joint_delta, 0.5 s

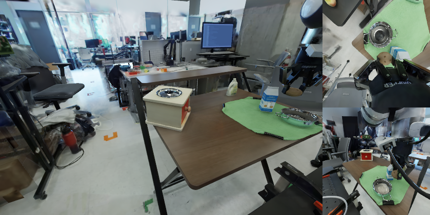R joints -4 27 -15 -125 16 156 5, 541 -199 93, 8 -2 -100, 61 79 4, 45. Camera 260 448 288, 84 -29 -46, -34 -94 -3

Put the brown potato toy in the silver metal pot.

R521459508374509581506460
